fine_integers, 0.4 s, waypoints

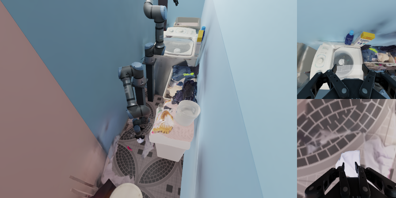R 49 -538 26, 6 6 -100, 98 17 7, 38. L 266 589 1343, 47 -2 -88, -2 -100 1, 88. Camera 440 -1329 1738, -20 66 -73, 97 26 -4
4941,-53767,2567,20159,24051,1335,3825,26586,58866,134307,30333,-198,7537,8759

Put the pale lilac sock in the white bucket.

4989,-53817,3206,20130,24012,1348,0,26586,58867,134308,30333,-198,7537,8760
